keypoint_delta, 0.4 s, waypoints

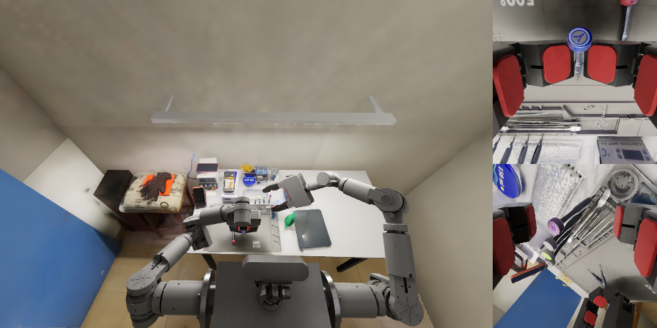R 153 1124 616, -60 78 18, 41 49 -77, 106. L -15 1178 435, 0 100 10, -100 0 6, 2. Camera 1219, 0 78 63, 100 0 0

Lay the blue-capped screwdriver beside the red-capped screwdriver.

R500500500502502497498498504 L500514489503501499494501499
